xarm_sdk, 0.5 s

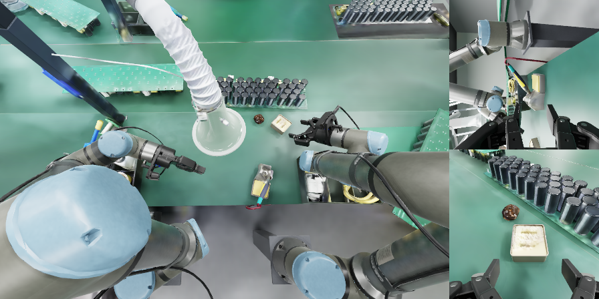R 528 -318 63, 53 56 -64, 73 -69 0, 87. L 321 92 130, -30 -90 -31, 10 29 -95, 40. Camera 164 3 807, 34 0 -94, -1 -100 0
right.set_servo_cartesian([527.5, -317.5, 63.4, 180.0, -50.1, 46.7])
right.set_gripper_position(840)
left.set_servo_cartesian([321.1, 92.3, 129.6, -108.0, 0.0, 161.8])
left.set_gripper_position(385)

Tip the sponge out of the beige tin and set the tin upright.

right.set_servo_cartesian([551.3, -293.0, 21.7, 180.0, -50.2, 46.7])
right.set_gripper_position(811)
left.set_servo_cartesian([321.1, 92.2, 129.6, -108.0, -0.1, 161.9])
left.set_gripper_position(391)
